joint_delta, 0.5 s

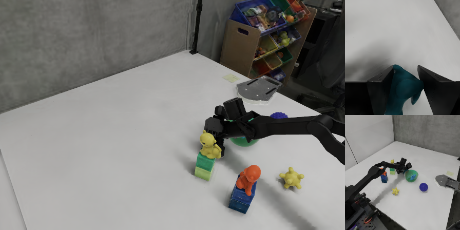R joints -5 170 130 -1 -7 -49, 684 -37 44, 75 6 -65, 50 -69 51, 39. Camera 299 490 675, 57 -51 -65, -65 -76 2

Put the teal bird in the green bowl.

R498421460605529599495
